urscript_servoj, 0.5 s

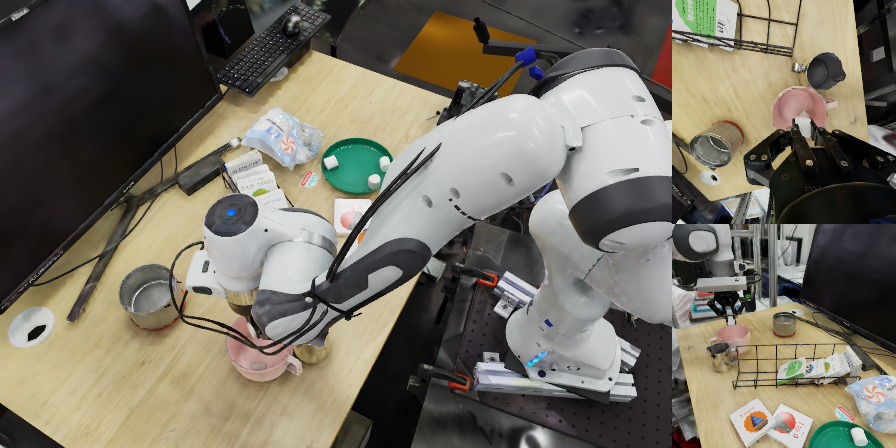R joints 64 14 -40 -125 13 138 -45, 508 231 141, 2 0 -100, -87 50 -2, 23. Camera 234 560 1030, 21 -54 -82, -93 -36 1
servoj([1.1136, 0.2373, -0.6917, -2.1887, 0.2222, 2.4000, -0.7927])
rq_move(190)

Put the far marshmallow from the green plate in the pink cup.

servoj([1.0068, 0.4197, -0.5712, -2.2022, 0.4174, 2.5591, -0.9498])
